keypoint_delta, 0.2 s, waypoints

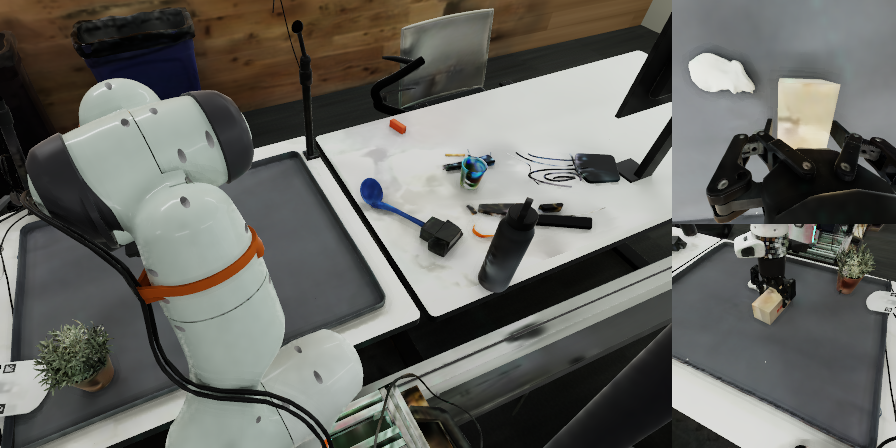R -404 842 652, 0 100 1, -96 0 -27, 88. Camera 880, -1 74 67, 100 1 0

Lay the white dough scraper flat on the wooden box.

R502495499503501500495500497
